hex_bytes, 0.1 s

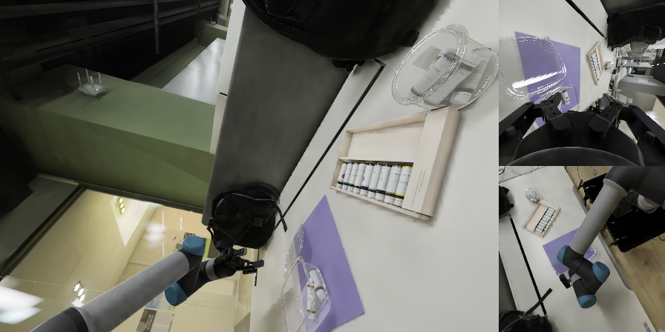R -542 169 460, 79 57 -22, 56 -82 -12, 85. Camera 347, -43 12 89, 27 96 0

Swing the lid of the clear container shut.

8116F678079F88E7CE005
